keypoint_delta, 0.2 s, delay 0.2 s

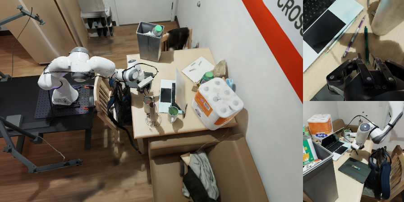R -38 1444 828, 31 89 -34, -80 5 -60, 28. Camera 1504, 0 89 46, 100 -1 0

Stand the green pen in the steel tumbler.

R488505500495498487503494491
